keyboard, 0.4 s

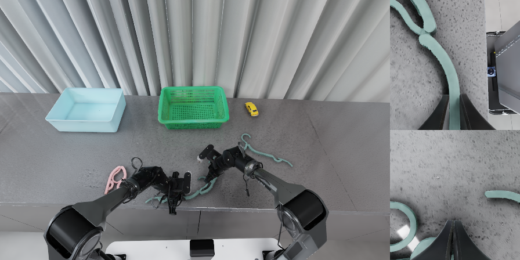R 88 773 386, -24 95 20, 64 0 77, 0. L -38 773 270, 45 90 -2, 0 -2 -100, 9. Camera 788, 1 78 63, 100 -2 0

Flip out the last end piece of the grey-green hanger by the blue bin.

R> d28 s42 L> a1 w6 q8 x9
